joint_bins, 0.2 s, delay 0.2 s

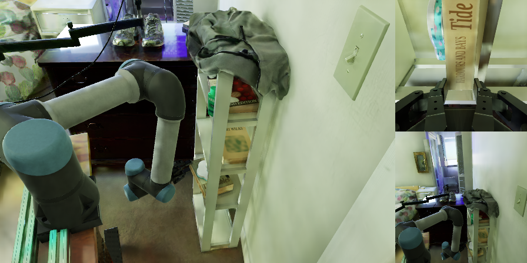R joints -147 7 100 -106 110 272, 424 331 -369, 98 21 -2, -2 2 -100, 38. Camera 162 -500 600, 26 71 -66, 94 -35 0

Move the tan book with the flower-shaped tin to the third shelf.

130 127 125 132 134 128 1
